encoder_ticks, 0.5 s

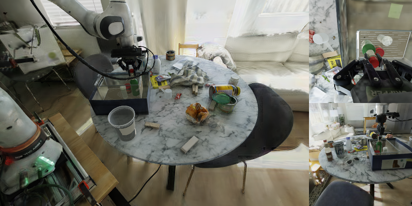R joints 10 10 -8 -127 2 138 -40, 548 23 157, 1 0 -100, -66 75 -1, 25. Camera 125 -572 576, 52 52 -68, 67 -74 -6
2167,2157,1955,603,2070,3619,1588,25

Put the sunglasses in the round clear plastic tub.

2165,2157,1955,608,2077,3612,1582,45
